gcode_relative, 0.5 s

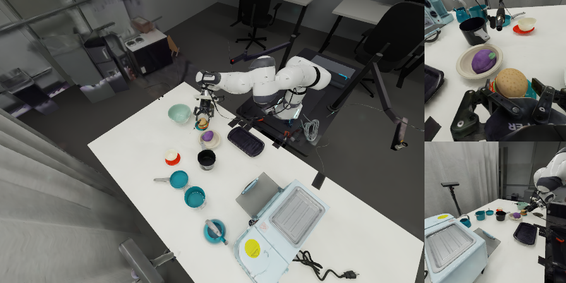R 467 -402 53, 73 42 -55, 42 -90 -14, 88. Camera 970 154 990, -39 -36 -85, -67 74 -1

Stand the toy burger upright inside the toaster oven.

G91 G1 X0.0 Y0.0 Z0.5 A0.0 B0.0 C0.0 S26.6
